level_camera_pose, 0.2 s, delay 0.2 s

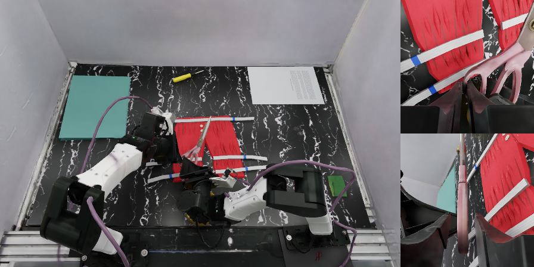R -17 852 414, -3 8 100, 45 89 -6, 32. L -56 860 436, 47 78 41, 88 -45 -16, 6. Camera 945, 2 85 53, 100 -2 0
R496713354497508600545589494032 L486715359547578541588455484006

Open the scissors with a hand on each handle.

R497713353499506600544589495030 L486715359547578541588455484000
